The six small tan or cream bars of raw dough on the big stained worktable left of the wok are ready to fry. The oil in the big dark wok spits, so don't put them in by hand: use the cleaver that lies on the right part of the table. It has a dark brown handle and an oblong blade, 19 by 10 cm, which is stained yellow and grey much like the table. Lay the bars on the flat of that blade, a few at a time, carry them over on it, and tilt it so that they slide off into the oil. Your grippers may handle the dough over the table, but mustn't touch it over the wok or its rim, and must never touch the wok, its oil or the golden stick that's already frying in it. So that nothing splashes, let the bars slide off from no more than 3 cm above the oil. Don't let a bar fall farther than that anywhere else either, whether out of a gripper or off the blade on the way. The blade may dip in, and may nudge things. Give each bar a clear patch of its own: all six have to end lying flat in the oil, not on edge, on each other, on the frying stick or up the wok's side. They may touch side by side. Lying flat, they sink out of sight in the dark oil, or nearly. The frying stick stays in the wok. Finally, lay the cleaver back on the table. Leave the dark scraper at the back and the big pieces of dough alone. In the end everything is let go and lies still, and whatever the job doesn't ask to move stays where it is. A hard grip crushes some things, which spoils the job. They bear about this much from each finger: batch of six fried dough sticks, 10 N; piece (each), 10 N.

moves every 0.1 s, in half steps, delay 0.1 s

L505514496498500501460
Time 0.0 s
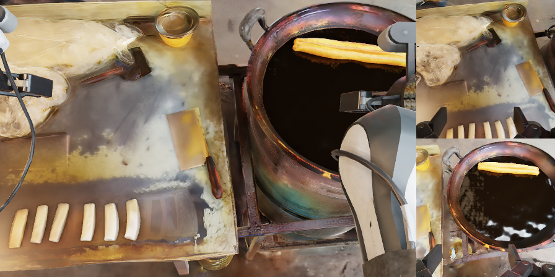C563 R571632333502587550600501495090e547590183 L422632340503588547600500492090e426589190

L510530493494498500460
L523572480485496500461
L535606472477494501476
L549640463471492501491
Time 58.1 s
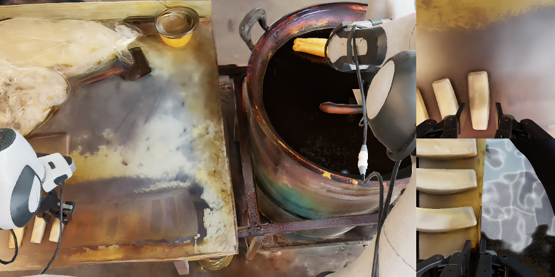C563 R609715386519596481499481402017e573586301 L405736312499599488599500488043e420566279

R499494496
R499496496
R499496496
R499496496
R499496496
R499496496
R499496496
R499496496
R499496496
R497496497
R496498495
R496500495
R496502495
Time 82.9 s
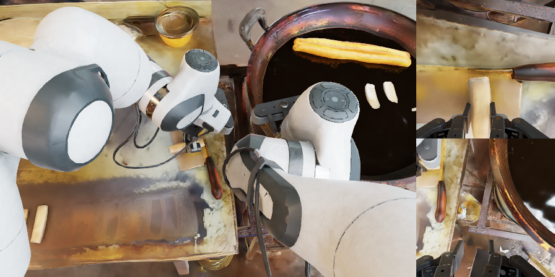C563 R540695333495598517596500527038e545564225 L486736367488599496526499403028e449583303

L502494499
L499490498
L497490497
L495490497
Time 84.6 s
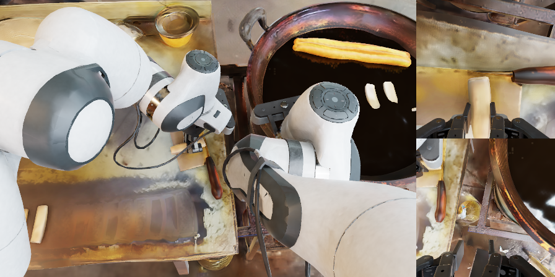C563 R540695333495598517596500527038e545564225 L487736367489599497527500404028e449583303

L472462484500490500514
L450454468500480500500
L408466441499464498500
L378480419499450496500
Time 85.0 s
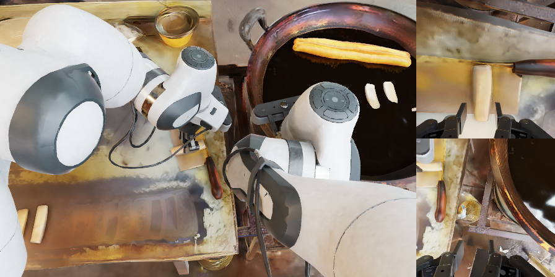C563 R540695333495598517596500527038e545564225 L482732366488599497531501405042e447580300

L358494403500440494500
L348500397504434492500
L346502398504432492500
L348500399506430492500
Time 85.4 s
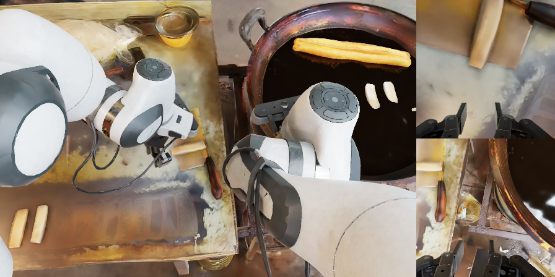C563 R540695333495598517596500527038e545564225 L461732352489599493556500417042e439573293

L349498403506430494500
L351496407507430496500
L351496409507430496500
L352496411509430495500
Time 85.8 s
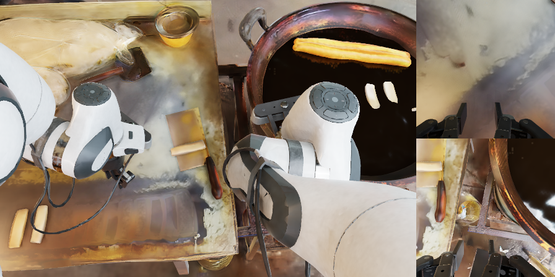C563 R540695333495598517596500527038e545564225 L437733337493599491581500441042e432569285

L351496413509430495500
L347498414510430497500
L348496418510432499500
L351496421510434499500
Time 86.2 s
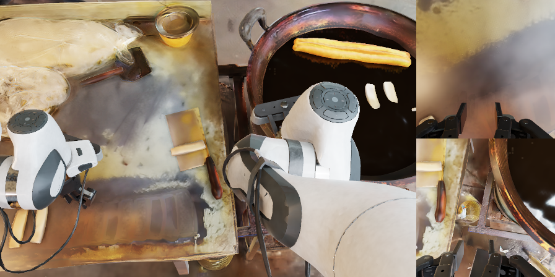C563 R540695333495598517596500527038e545564225 L414734322498600491596500472042e424566280

L376498439508446499500
L398500455508458499500
L435504479506474500500
L460508494505486503500
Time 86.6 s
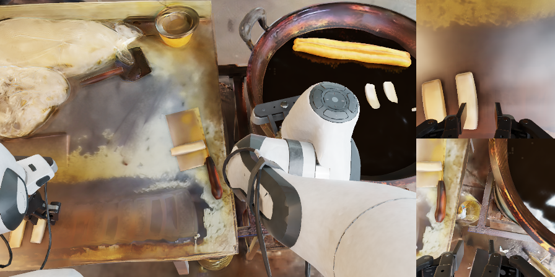C563 R540695333495598517596500527038e545564225 L396735311500600493600499499042e417566277

L478508505505494503500
L486508509
L485508507
L485508507
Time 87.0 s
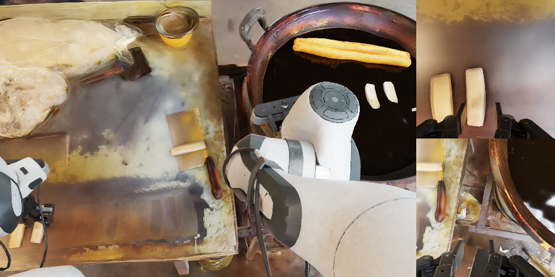C563 R540695333495598517596500527038e545564225 L394735310500600494600500502042e416566276

L485508507
L485508507
L487508506
L491506505
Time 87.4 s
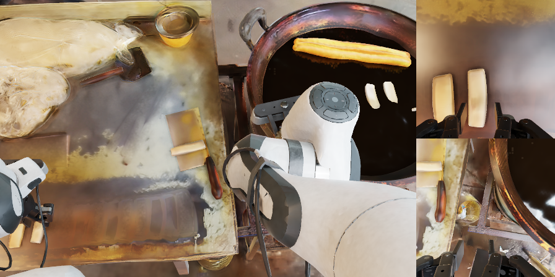C563 R540695333495598517596500527038e545564225 L393735310500600495600500504042e416566277

L493504504
L495502506
L496500508
L497500505
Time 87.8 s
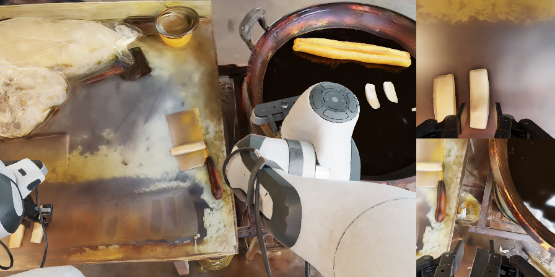C563 R540695333495598517596500527038e545564225 L393736310500600495600500503042e416567278

hold
hold
hold
hold
hold
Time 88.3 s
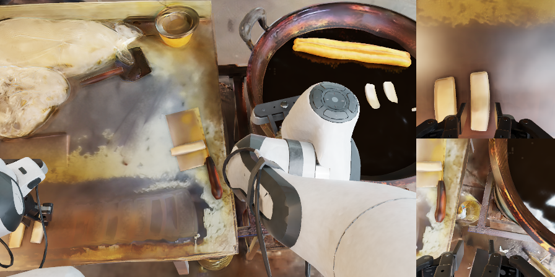C563 R540695333495598517596500527038e545564225 L392736311500600495600501503042e416567279

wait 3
L501504502
L497508505
L497512505
L500516506
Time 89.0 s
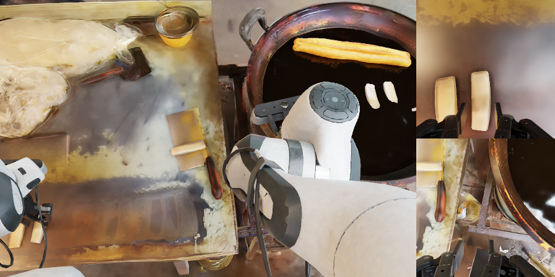C563 R540695333495598517596500527038e545564225 L392736311500600495600501503042e415567279

L500518506
L497520505
L497518503
L495516504
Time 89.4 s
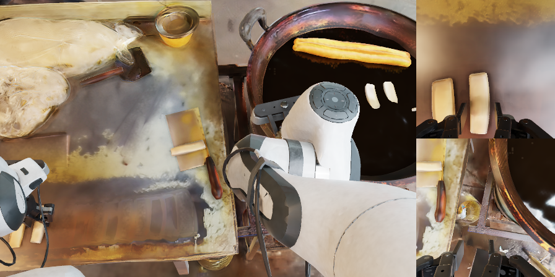C563 R540695333495598517596500527038e545564225 L392738311500600494600501503042e415568282

L497512505
L498510507
L498506507
L498504507
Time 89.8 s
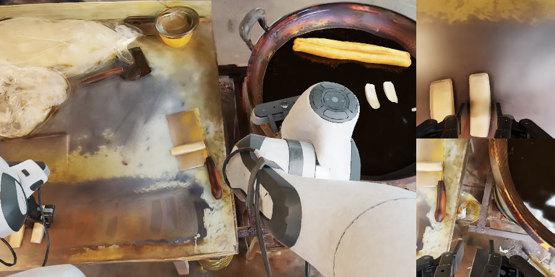C563 R540695333495598517596500527038e545564225 L392740311500600494600501503042e414570284

L497502505
L497502505
L499502504
hold
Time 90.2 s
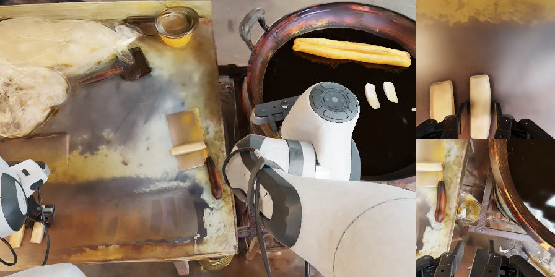C563 R540695333495598517596500527038e545564225 L392740311500600495600501503042e413570285

hold
hold
hold
hold
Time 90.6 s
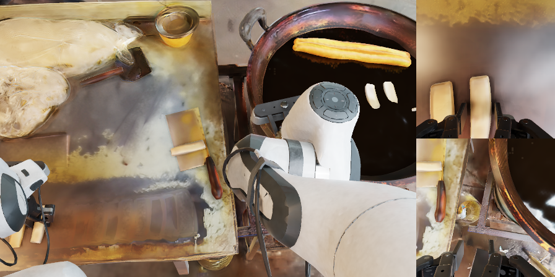C563 R540695333495598517596500527038e545564225 L392740311500600495600500503042e413570285

L500500500499500498484
L500500500499500498484
L499500498499500498485
hold
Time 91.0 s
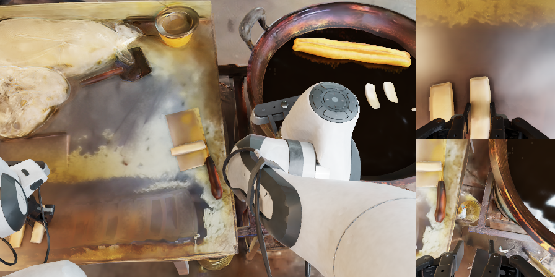C563 R540695333495598517596500527038e545564225 L392740312500600495600500503027e412570285

L499490498
L501482497
L502468499
L504454501498502501500
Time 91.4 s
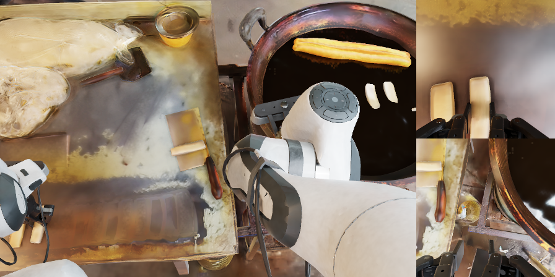C563 R540695333495598517596500527038e545564225 L392740312501600495600500503027e412570284

L523454514501510502500
L543458530503518501500
L585468557503532501500
L615476570502540499500
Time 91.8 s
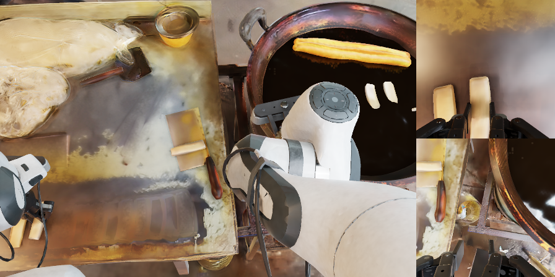C563 R540695333495598517596500527038e545564225 L393737314500600494600500497027e416568282

L640482592500550500500
L655484604500556500500
L657486612501560502500
L656490614501562502500
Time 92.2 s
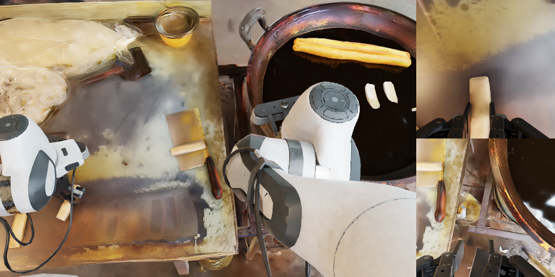C563 R540695333495598517596500527038e545564225 L413735327499600495596499471027e423568283

L651496611499562503500
L649504612499562503500
L645508613497562503500
L644510616497564503500
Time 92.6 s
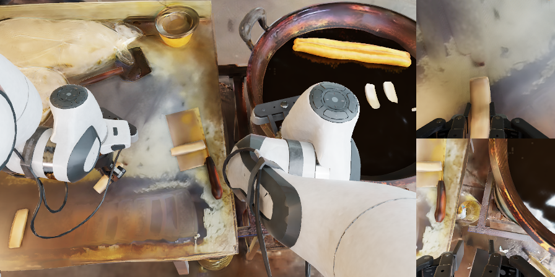C563 R540695333495598517596500527038e545564225 L438733344499600497582499443027e431570288

L645510618497566505500
L643510620499566504500
L643510618499566504500
L640512617499566504500
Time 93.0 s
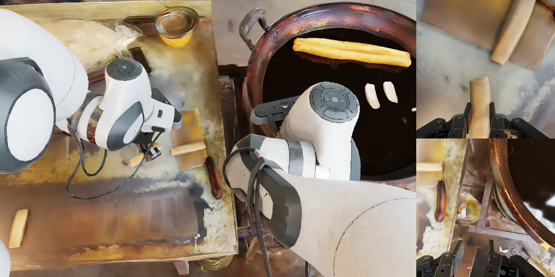C563 R540695333495598517596500527038e545564225 L461733360498600497559498419027e437575296

L619512605500558506500
L602514596502550506500
L567518571502536506500
L539520550502524508500
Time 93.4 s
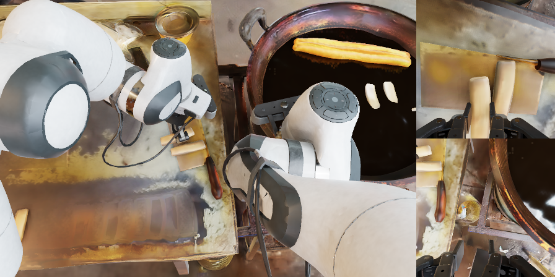C563 R540695333495598517596500527038e545564225 L481734374498600497535498406027e442583305

L514522529502514508500
L499520517502510508500
L493514511502506508500
L493510511502506508500
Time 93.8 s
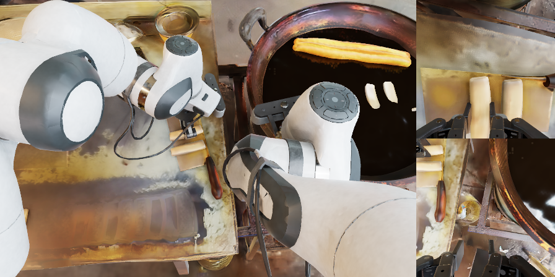C563 R540695333495598517596500527038e545564225 L485738378498600497529497404027e444587309

L491504511504504507500
L491500511504504507500
L491498511504504507500
L491498511504504507500
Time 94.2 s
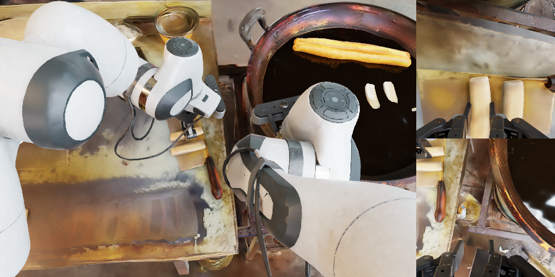C563 R540695333495598517596500527038e545564225 L485739378498600496528497404027e444588310

L491498511504504507500
L491498511504504507500
L492498509504502507500
L495498506
hold
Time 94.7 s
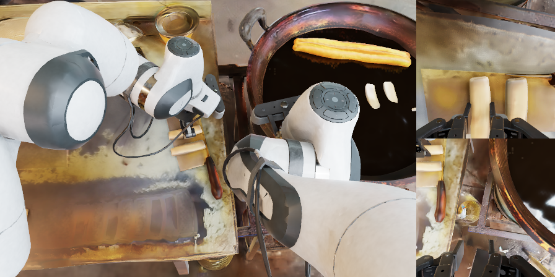C563 R540695333495598517596500527038e545564225 L484739379496600498526499403027e445588310

hold
hold
hold
hold
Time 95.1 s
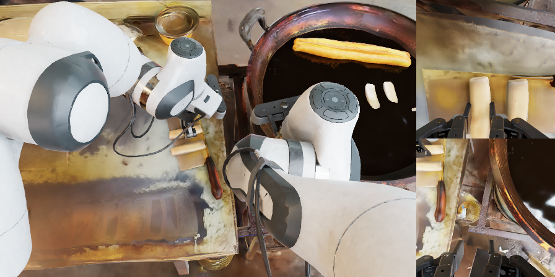C563 R540695333495598517596500527038e545564225 L484739379495600499526500404027e446588310

hold
hold
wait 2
L500500500500500500520
L500500500500500500520
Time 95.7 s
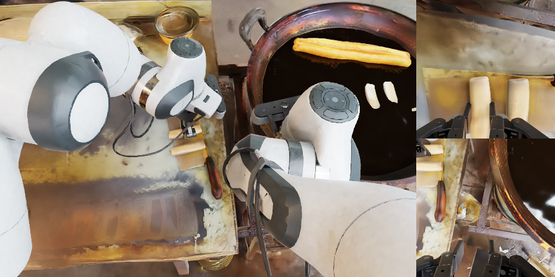C563 R540695333495598517596500527038e545564225 L484739379495600499527500404027e446588310

L500500500500500500520
L499500498499500498507
hold
hold
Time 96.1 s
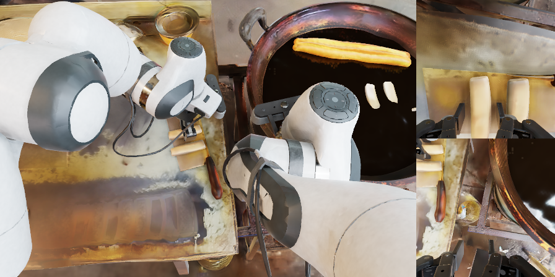C563 R540695333495598517596500527038e545564225 L484739380495600499527500404047e446588310

hold
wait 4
L503488497
L503476497
L488456487500496500500
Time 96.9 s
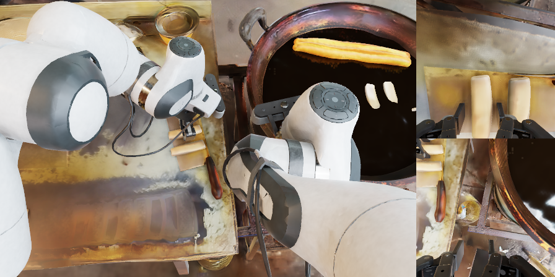C563 R540695333495598517596500527038e545564225 L484738380495600499527500404047e445588310

L469434476500490500500
L429440447498476501500
L395450416499464498500
L364468390499452498500
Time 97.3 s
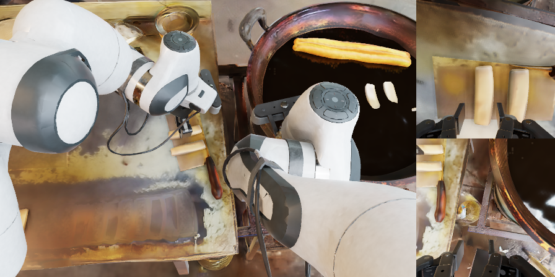C563 R540695333495598517596500527038e545564225 L479733378495600499532500405047e442584306

L347480377501444496500
L340486373503440497500
L340486373503440497500
L343484376505440496500
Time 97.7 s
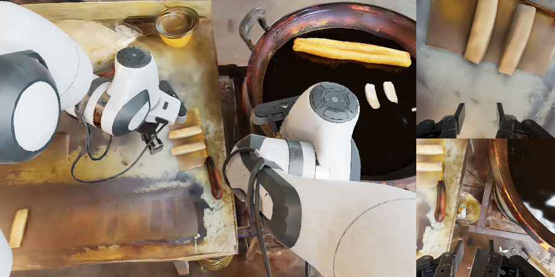C563 R540695333495598517596500527038e545564225 L457733363496600496555499417047e435576298

L346484379505440496500
L347482381506438498500
L347482383506438498500
L350482386508438499500
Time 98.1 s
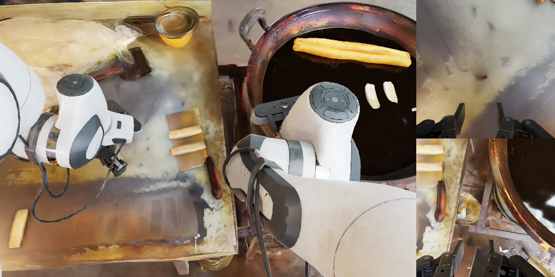C563 R540695333495598517596500527038e545564225 L432734346498600495577498436047e428571289

L351484388508440499500
L351484388508440499500
L352486390508440499500
L350486392508442499500
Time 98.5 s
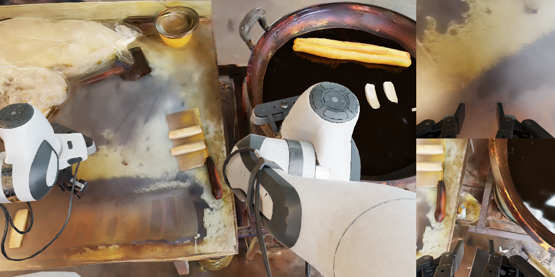C563 R540695333495598517596500527038e545564225 L409734329499600496593499462047e421568283

L348486393506444500500
L365486406506450500500
L382488420507458502500
L423496449507472502500
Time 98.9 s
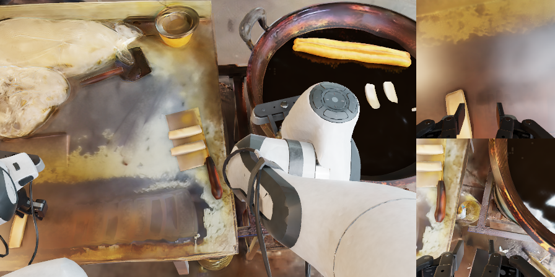C563 R540695333495598517596500527038e545564225 L386735314501600497599499490047e413567278

L457504470505482503500
L483510486504492501500
L497514497
L499514498
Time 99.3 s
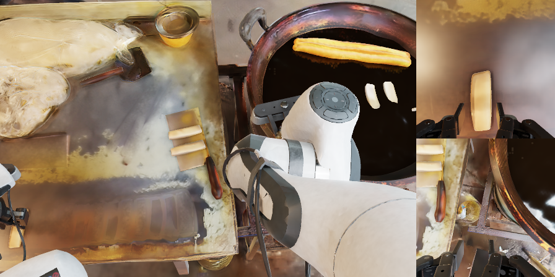C563 R540695333495598517596500527038e545564225 L379735309501600499600499500047e410567276

L497510497
L495506497
L494504500
L492502501
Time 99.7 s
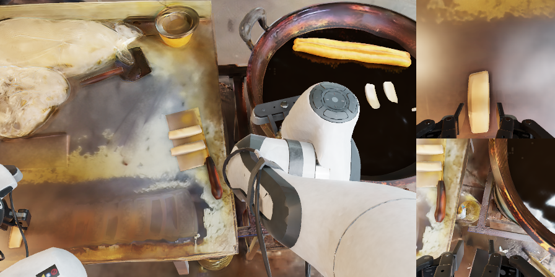C563 R540695333495598517596500527038e545564225 L379736308501600499600499500047e409568277

L492502501
L494502500
L497502499
hold
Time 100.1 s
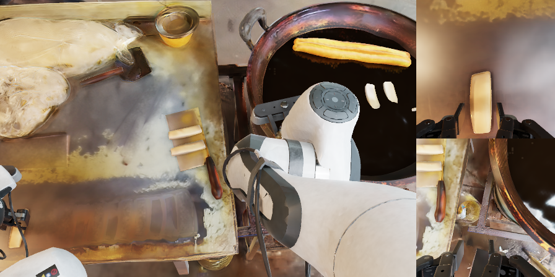C563 R540695333495598517596500527038e545564225 L379736308501600500600499500047e408568277

hold
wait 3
L498504501
L499510503
L498514501
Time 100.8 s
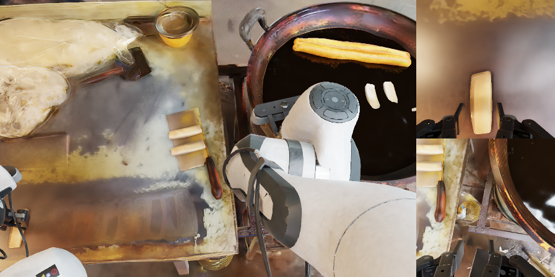C563 R540695333495598517596500527038e545564225 L379736308501600500600499500047e408568278

L498518501
L498518501
L497518503
L495516504
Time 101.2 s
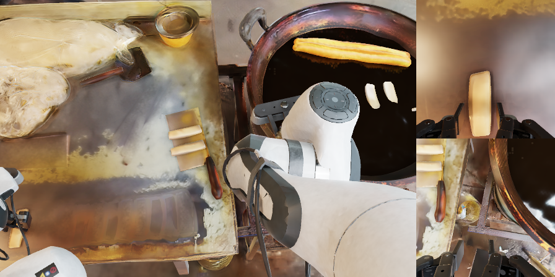C563 R540695333495598517596500527038e545564225 L379738308500600500600500500047e406569280

L495514506
L495512506
L495510506
L495506504
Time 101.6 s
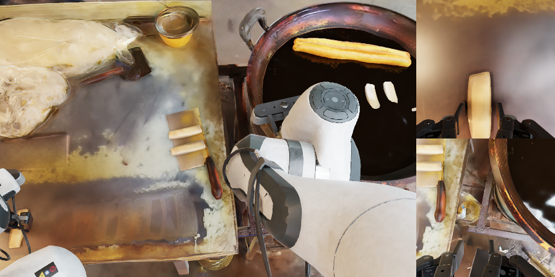C563 R540695333495598517596500527038e545564225 L379740308500600500600500500047e405571281

L495504504
L495502504
L495502506
L495502504
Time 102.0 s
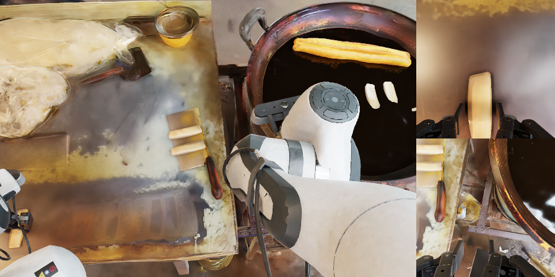C563 R540695333495598517596500527038e545564225 L379740308500600500600500500047e404571282

L499502503
hold
hold
hold
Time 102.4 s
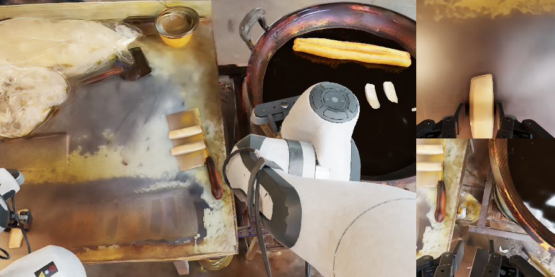C563 R540695333495598517596500527038e545564225 L378741309500600500600500500047e404571282

hold
hold
L500498500500500500484
L500498500500500500484
L500498500500500500485
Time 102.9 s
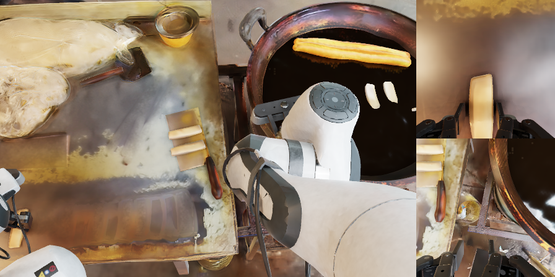C563 R540695333495598517596500527038e545564225 L378741309500600500600500500039e404571282

L507500496
L507492496
L507482496
L508468498
L510454499
L526454515500508500500
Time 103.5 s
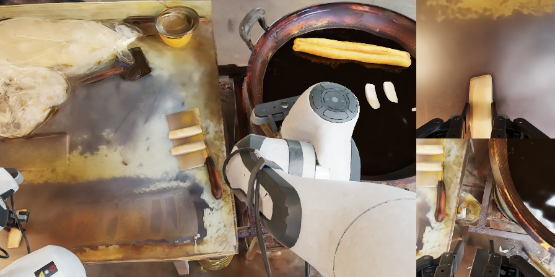C563 R540695333495598517596500527038e545564225 L378740309501600500600499501031e404571282

L543458530501516502500
L581468558503528501500
L610476576501536502500
L639482594501544502500
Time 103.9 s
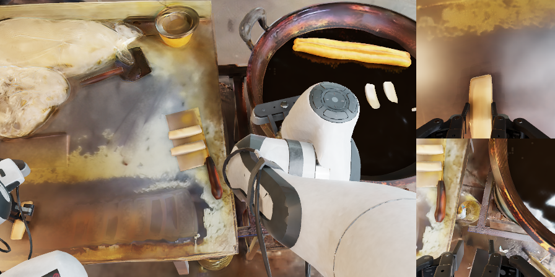C563 R540695333495598517596500527038e545564225 L383737315501600500600499491031e410569281

L654484606501548502500
L654484615501550502500
L651486620500552500500
L648490621500552500500
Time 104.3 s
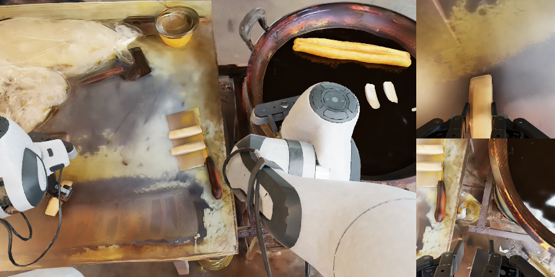C563 R540695333495598517596500527038e545564225 L406736330500600500594500466031e420569285

L646496621498552501500
L644502622499552503500
L646508621499552503500
L646512623499552503500
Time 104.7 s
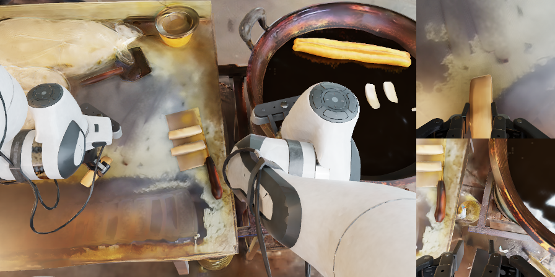C563 R540695333495598517596500527038e545564225 L428733349501600501580499440031e427571289

L646514623497552503500
L643514627497554505500
L642512629499556504500
L638512630499556504500
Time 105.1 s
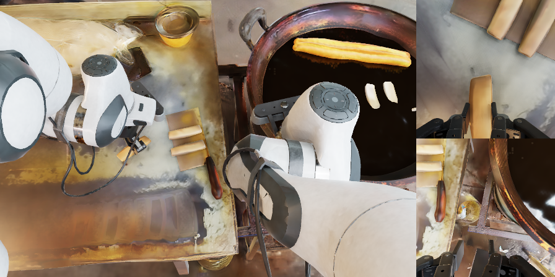C563 R540695333495598517596500527038e545564225 L452733366502600500561499421031e434576298

L636512629499556504500
L619514615500550506500
L602516604500544506500
L569522577502532506500
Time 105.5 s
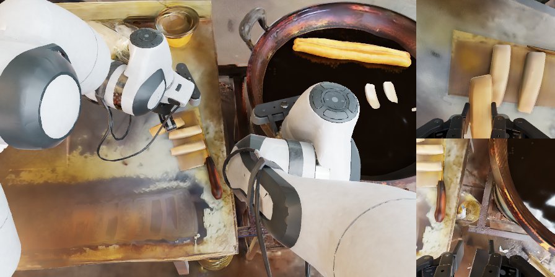C563 R540695333495598517596500527038e545564225 L473733383503600499539498408031e439584307

L543524556502524506500
L517526532502514506500
L502526518501508508500
L495518510501506508500
